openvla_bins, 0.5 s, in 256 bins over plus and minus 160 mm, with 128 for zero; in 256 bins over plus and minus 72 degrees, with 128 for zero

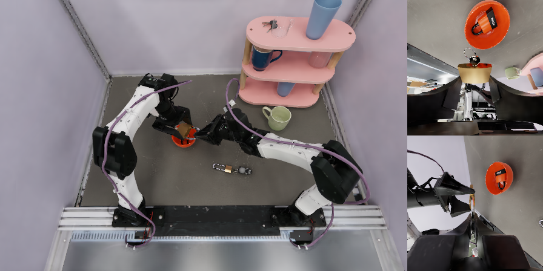R -20 -8 879, -76 -20 62, 44 56 70, 8. L -77 -19 908, 25 53 81, 45 -80 38, 66. Camera 949, -4 -49 -87

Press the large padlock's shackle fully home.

127 128 128 126 128 129 0 128 128 128 127 128 128 72
